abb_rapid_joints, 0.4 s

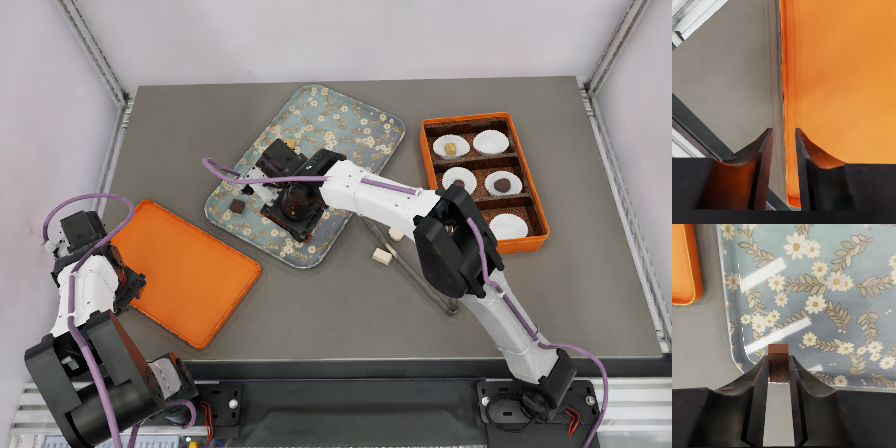R joints 52 136 119 -50 -3 -10, 321 110 57, 17 34 -92, 89 -46 -1, 20. L joints 29 69 35 -35 -11 -26, 186 431 54, 22 35 -91, 84 -55 -1, 23. Camera -166 6 951, 49 3 -87, 0 -100 -4
T_ROB_R: MoveAbsJ [51.7,136.3,118.8,-49.8,-3.1,-10.4], vmax, fine, tool0;
T_ROB_R: g_MoveTo 19.8;
T_ROB_L: MoveAbsJ [29.3,68.8,35.5,-34.8,-11.0,-25.7], vmax, fine, tool0;
T_ROB_L: g_MoveTo 22.6;

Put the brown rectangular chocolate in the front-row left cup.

T_ROB_R: MoveAbsJ [51.7,134.4,118.8,-49.0,-3.2,-10.4], vmax, fine, tool0;
T_ROB_R: g_MoveTo 12.6;
T_ROB_L: g_MoveTo 22.2;
